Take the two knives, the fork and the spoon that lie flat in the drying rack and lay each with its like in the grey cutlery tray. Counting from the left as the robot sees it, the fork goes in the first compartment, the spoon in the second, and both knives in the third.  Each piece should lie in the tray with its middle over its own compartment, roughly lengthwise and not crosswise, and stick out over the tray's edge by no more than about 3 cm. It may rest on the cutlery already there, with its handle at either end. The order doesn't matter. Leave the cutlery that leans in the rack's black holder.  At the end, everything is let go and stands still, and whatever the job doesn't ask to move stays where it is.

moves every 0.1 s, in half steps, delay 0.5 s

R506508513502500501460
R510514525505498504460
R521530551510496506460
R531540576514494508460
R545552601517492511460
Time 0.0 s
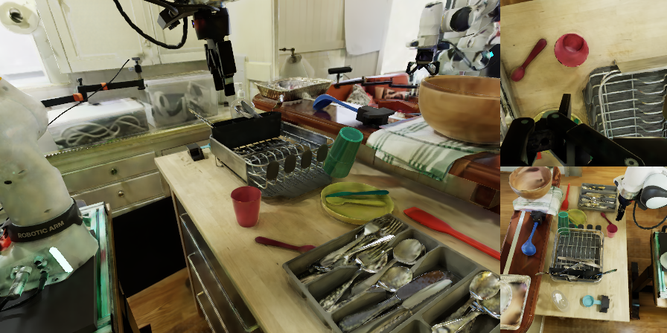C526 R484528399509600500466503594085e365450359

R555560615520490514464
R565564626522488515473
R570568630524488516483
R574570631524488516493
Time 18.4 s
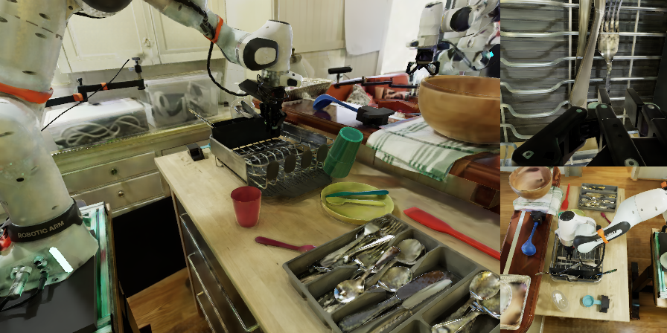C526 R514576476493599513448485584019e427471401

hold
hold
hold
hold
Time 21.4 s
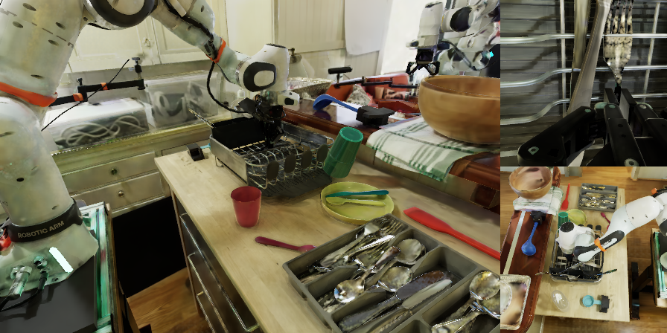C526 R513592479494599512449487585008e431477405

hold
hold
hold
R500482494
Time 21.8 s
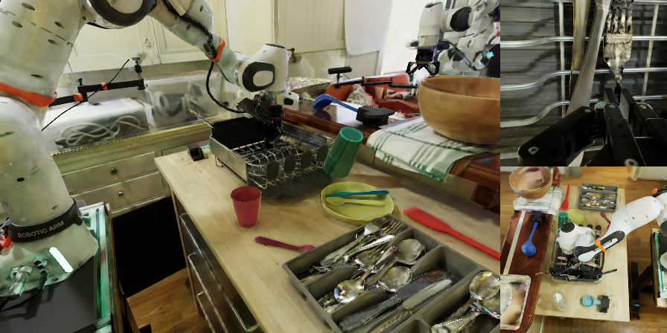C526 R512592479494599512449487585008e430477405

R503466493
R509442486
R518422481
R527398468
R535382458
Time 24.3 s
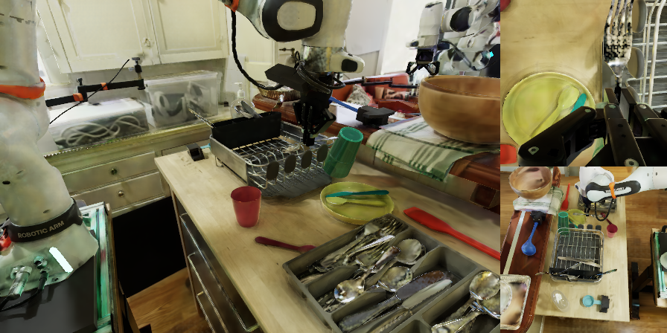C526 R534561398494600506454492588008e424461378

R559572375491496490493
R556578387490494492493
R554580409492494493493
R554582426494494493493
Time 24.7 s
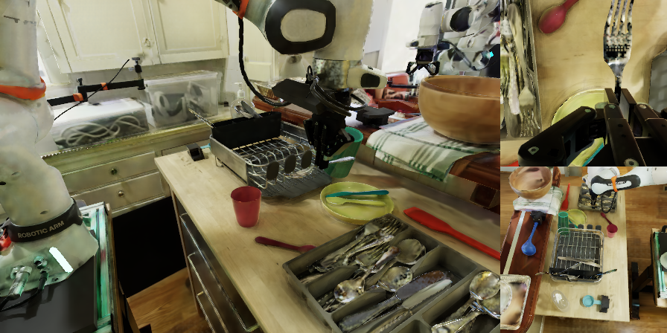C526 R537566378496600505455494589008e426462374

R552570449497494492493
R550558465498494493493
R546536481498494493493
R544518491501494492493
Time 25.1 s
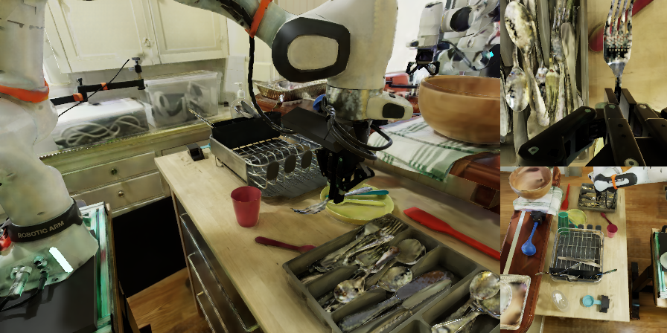C526 R540576359497600501456497590008e431466371

R542506497501494492493
R539502498501496492493
R537504497501496492493
R536504496500496494493
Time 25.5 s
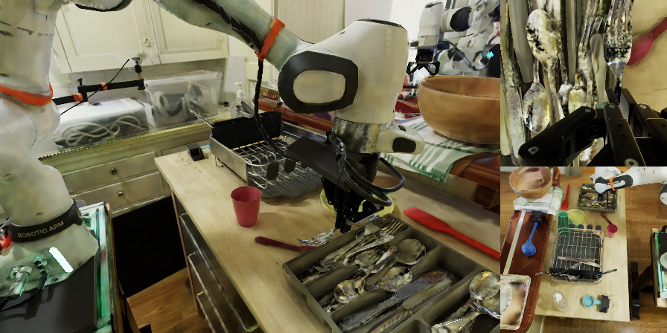C526 R541586351497600500455499590008e436470369

R529506498500496494493
R522508500
R513506501
R504504501
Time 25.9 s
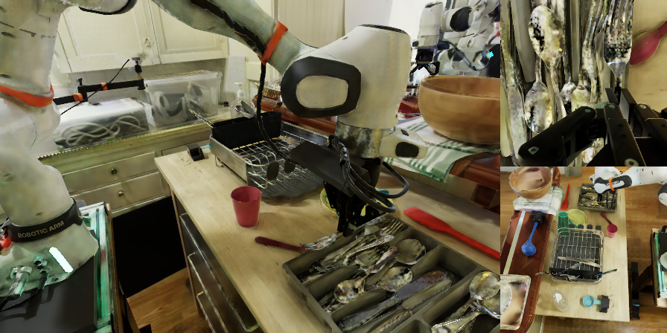C526 R543586350498600500455499589008e438471369

hold
R497496501
R497496501
R496496500
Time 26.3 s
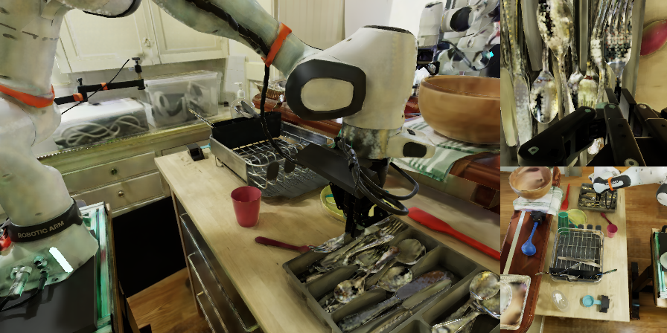C526 R546587350500600500454500589008e439472368

R496496500
R496496500
R496496500
R496496500
R496496500
R495510502
R493522502
R493530502
R495538502
R497542501
R500542500
R500534500
R500524500
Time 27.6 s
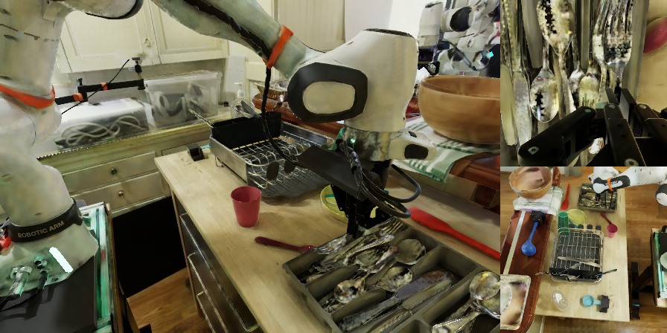C526 R547588350500600500453500588008e440473368

R499520502499500502514
R499518504500500500512
R499516504500500500512
R499516502
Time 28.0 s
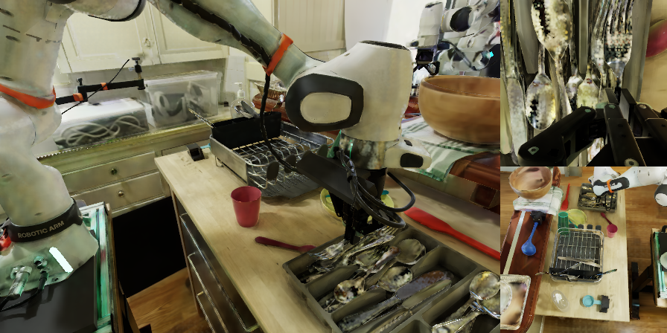C526 R547592350501600500454501589008e440474368

R500514500
R500510500
R500504500
hold
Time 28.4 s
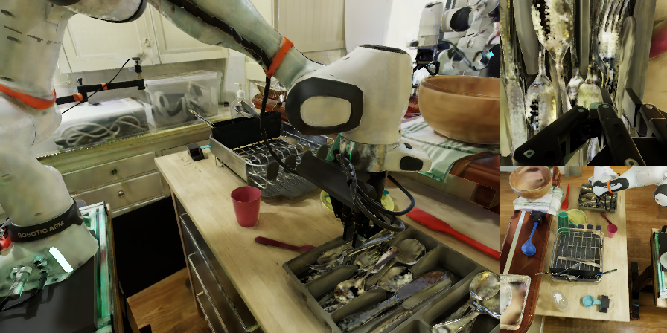C526 R547593350501600500454501589018e441474368

hold
hold
hold
hold
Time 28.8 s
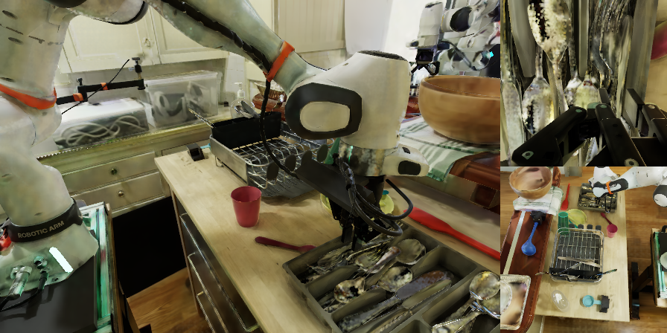C526 R546595350500600499454501589020e441475369

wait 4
R500482500
R500466500
R498436506
R494414510
R484402537500500504513
R476400562498502506513
R470414596498502506510
R463432619495504507500
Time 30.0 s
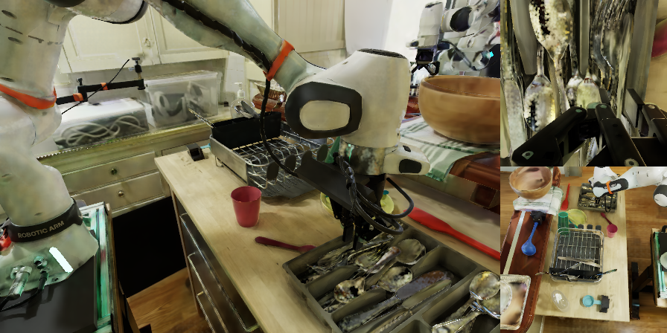C526 R547593350502600500454501589020e441474369

R454446630495506507500
R449454633493506506500
R449456628493506506500
R450454624493506506500
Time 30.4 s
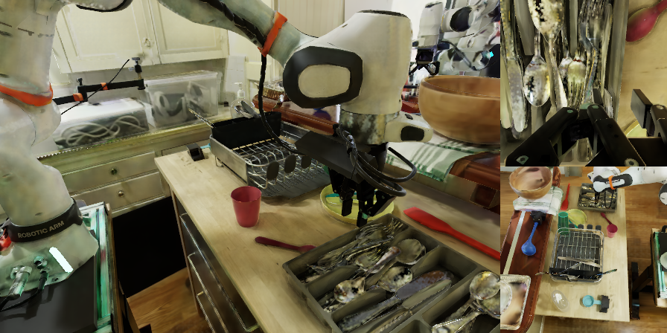C526 R547578358503600502453500588033e435469370

R451454623493508506500
R452454621493508506500
R454460621492508505500
R457466623492508503500
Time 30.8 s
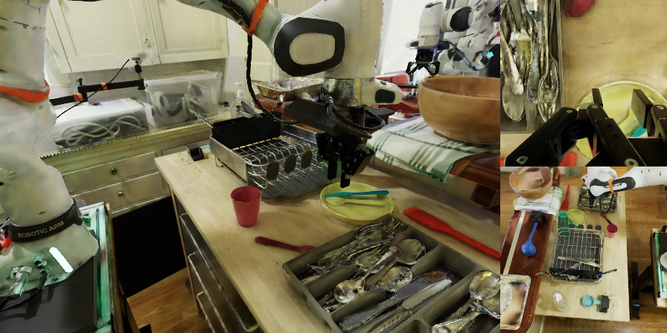C526 R544571378503600503454499589033e430465374

R461476624492508503500
R465484626492508503500
R471494626492508503500
R476500626490508503500
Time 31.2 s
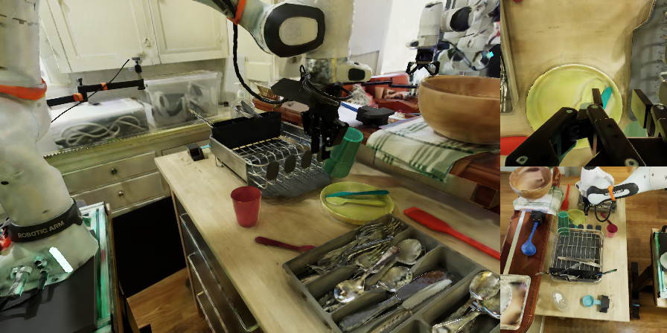C526 R538564402502600503455498589033e425462379

R481512628490506505500
R487522628490506505500
R493532630490506503500
R497538632490508503500
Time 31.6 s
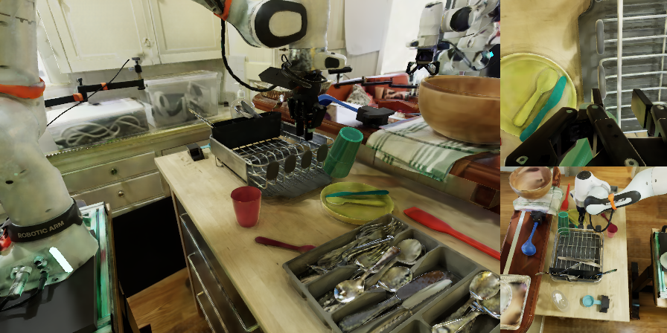C526 R533561422502600504456497590033e422461383

R495548626489508502500
R494554622489508502500
R494560600489506502500
R495564581489506500500
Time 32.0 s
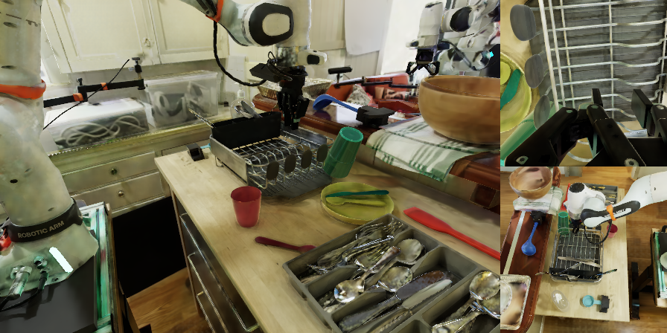C526 R527561443501600504457497590033e422463389

R499556553491506501500
R504546534492504499500
R513530516493504497500
R518516505493504497500
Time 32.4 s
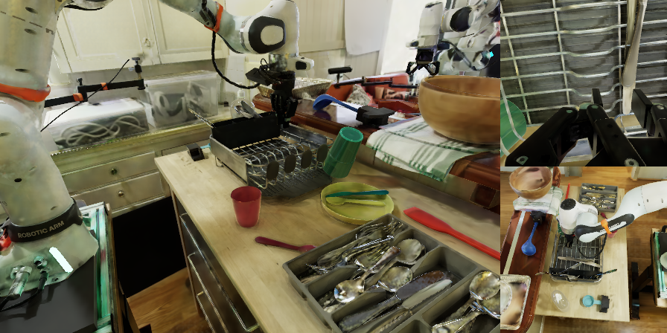C526 R522568466500600504459497591033e426469398

R519510501493504495500
R517506500493504495500
R518508498493504497500
R516508498493504497500
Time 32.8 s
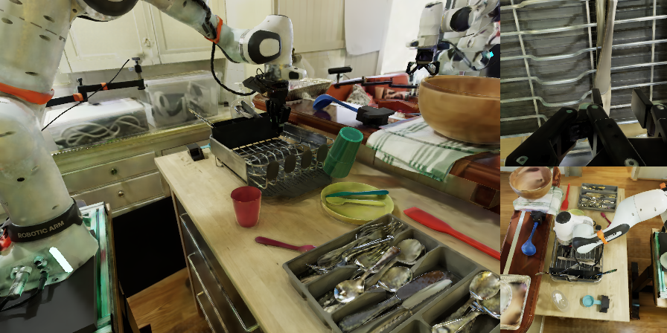C526 R519575473499600502459497591033e428473402

R513508501494504498500
R506508500
R503504499
hold
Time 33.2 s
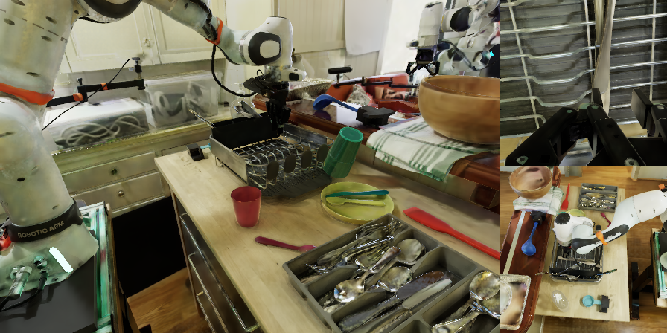C526 R520575473499600502459498591033e428474403

R498496495
R498496495
R498496495
R497498497
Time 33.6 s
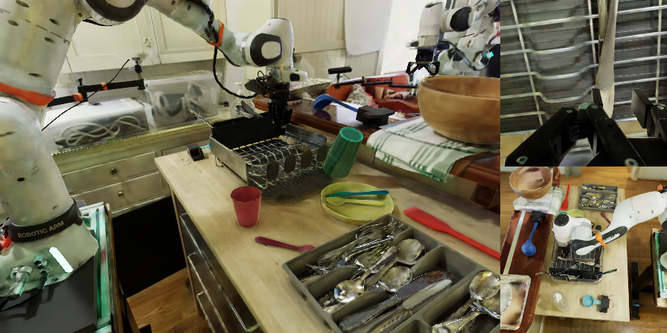C526 R522577474501600500461500592033e429475404

R497498497
hold
hold
hold
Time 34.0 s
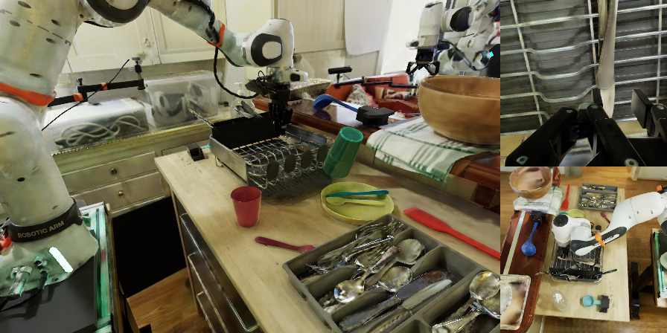C526 R522576474500600499461501592033e430476404

R496514499
R497532497
R497556497502502501500
R501578496
R504578500
R506570502
R506552507
R506538507
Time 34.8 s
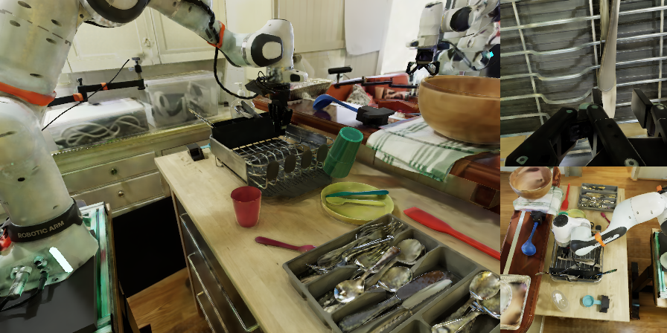C526 R522577473500600498461501592033e430476405

R504530506505502498500
R504526506505502498500
R502522505
R503520503
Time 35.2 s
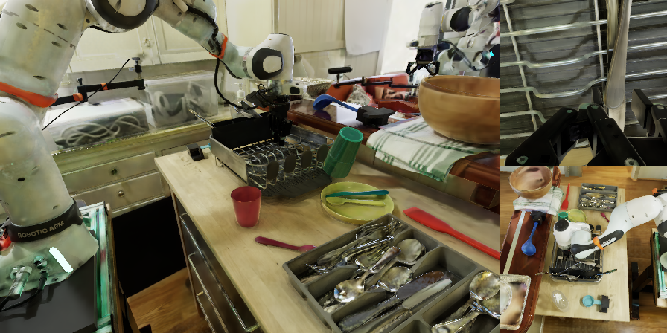C526 R521587472499600497461502592033e432479406

R501518503
R501516503
R501516503
R501514503
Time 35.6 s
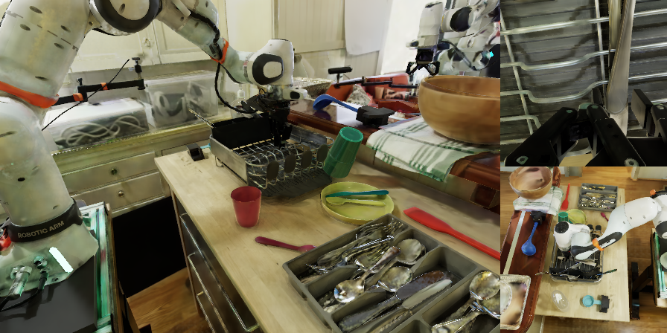C526 R522590472499600498461502592033e432480407

R501512503503502499468
R499508502503502499468
R499504502502502501471
R500502500502502501479
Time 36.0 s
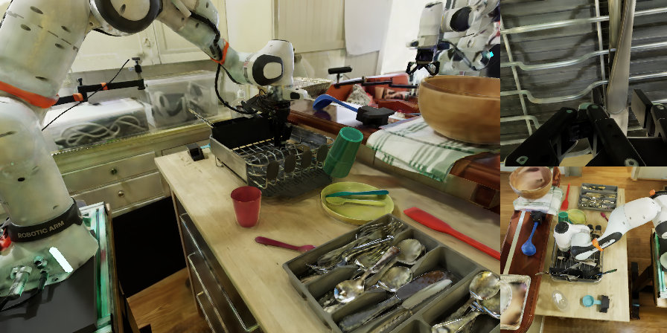C526 R522591472500600498461502592033e433480407

R500502500502502501479
R500502500502502501479
hold
hold
